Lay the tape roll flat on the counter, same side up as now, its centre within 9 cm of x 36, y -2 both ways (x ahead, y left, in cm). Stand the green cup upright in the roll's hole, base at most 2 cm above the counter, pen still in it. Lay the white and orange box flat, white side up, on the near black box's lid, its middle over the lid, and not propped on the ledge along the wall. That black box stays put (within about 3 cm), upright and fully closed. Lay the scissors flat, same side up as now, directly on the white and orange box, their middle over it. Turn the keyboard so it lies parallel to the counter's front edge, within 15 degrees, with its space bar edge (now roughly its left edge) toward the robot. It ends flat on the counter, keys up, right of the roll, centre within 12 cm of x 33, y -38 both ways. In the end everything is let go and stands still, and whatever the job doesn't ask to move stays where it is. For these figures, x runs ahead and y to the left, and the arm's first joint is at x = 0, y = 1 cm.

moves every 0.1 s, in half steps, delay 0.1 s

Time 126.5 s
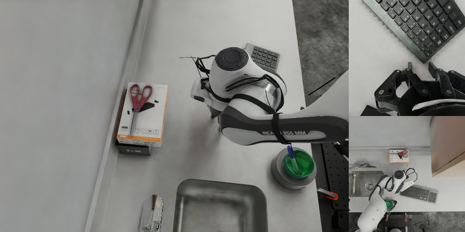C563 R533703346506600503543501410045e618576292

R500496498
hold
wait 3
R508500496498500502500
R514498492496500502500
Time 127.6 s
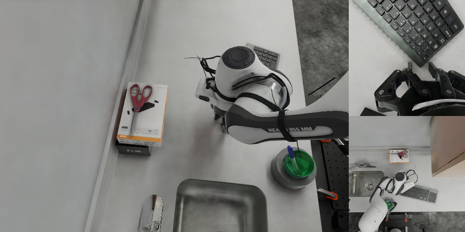C563 R536703345505600501543499410045e620574294

R512502508
R514498508
R526494514500496502500
R536496520500492502500
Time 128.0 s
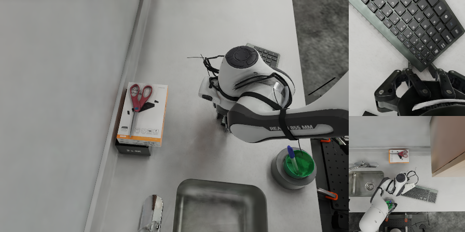C563 R538704347505600501543499410045e620573294

R556496523502490502500
R568496521502486500500
R572496517500484500500
R500500500500500500500
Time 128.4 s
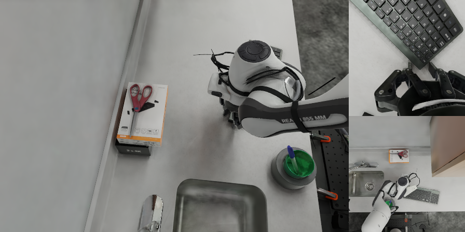C563 R545703350504600502549499413045e624570297

R500500500500500500500
R466500498504492496500
R510508502
R506498506
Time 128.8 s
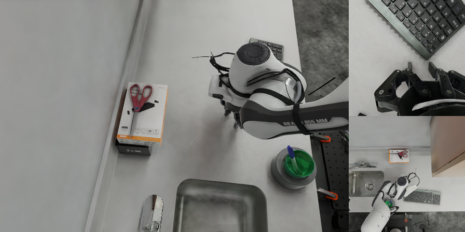C563 R546703350505600503552500414045e625570296

R498494502
hold
hold
hold
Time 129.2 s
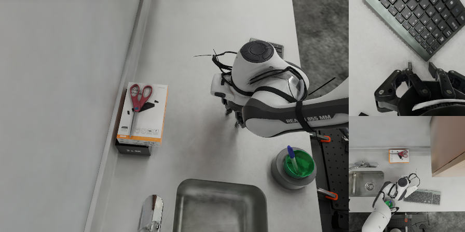C563 R547703350504600502551499414045e626569297

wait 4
R514500496500498500500
R528500492502496500500
R524504492
R508508496
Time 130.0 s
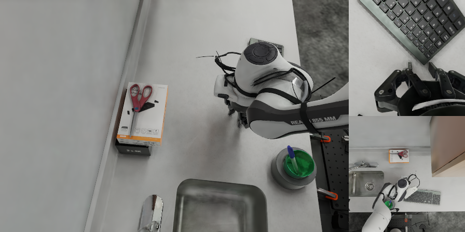C563 R550703350505600503553500415045e627568297

R502508504
R506506504
R512502506
R514500506
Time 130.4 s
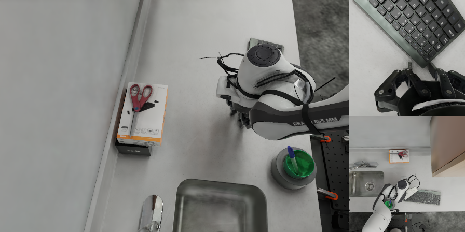C563 R551704350505600504553501415045e628568298

R524496506498496502500
R534494506498490502500
R552496515498488500500
R562496521500486500500
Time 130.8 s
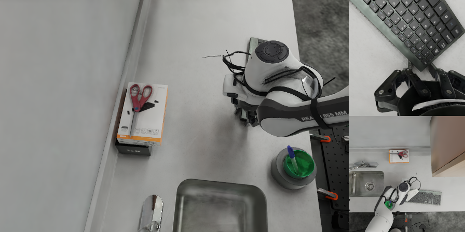C563 R556703352504600503556500417045e632565301

R562496529500486500500
R556498529500488502500
R538496536500494500500
R526498540
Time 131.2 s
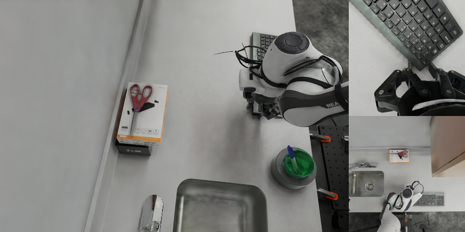C563 R567702358503600503563500422045e640561309

R502496520
R494496500
R492478492
R498476494
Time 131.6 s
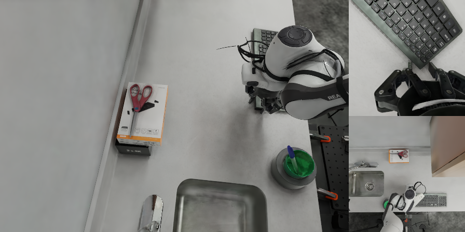C563 R568702361503600504563501423045e641560311

R502468494
R504478498
R498444492500500500538
R500418494498500500538
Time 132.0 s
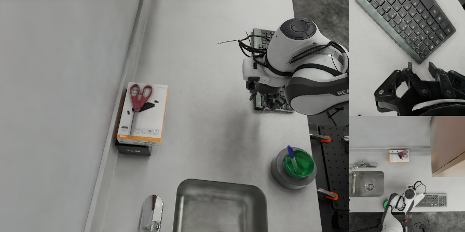C563 R567696361503600504563501423045e645559310

R496404492498498500536
R502422490498500498527
R506466498498500500518
R504492498496498500509
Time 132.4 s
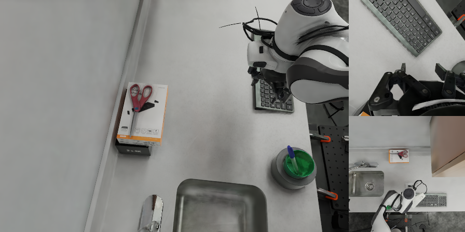C563 R567677360504600504563501422078e649561291

R502510496
R500506498
hold
hold
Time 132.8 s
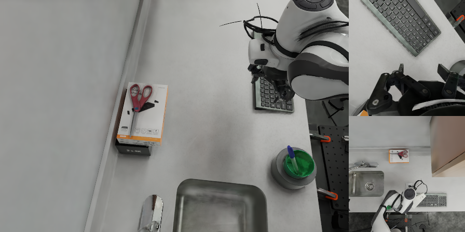C563 R567677360504600503564500423083e650561291

hold
hold
hold
hold
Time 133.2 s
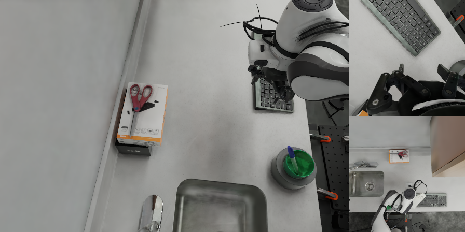C563 R567678360504600503564500423083e650561291

hold
hold
hold
hold
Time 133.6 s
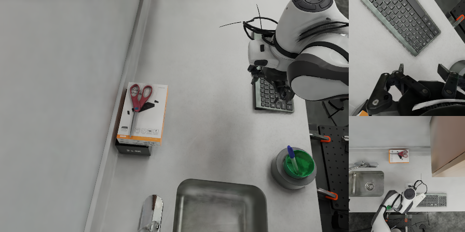C563 R567678360504600503564500423083e650561291

hold
hold
hold
hold
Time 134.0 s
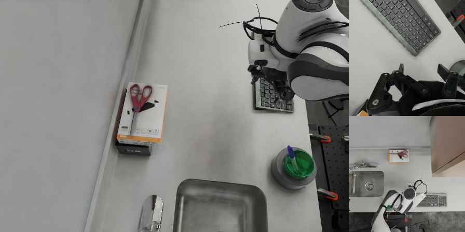C563 R567678360504600503564500423083e650561291

hold
hold
hold
hold
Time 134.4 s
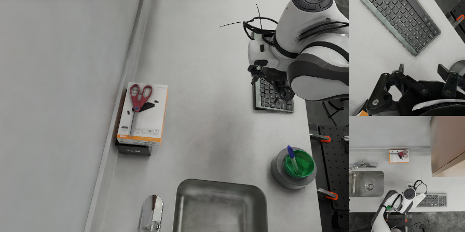C563 R567678360504600503564500423083e650561291

done
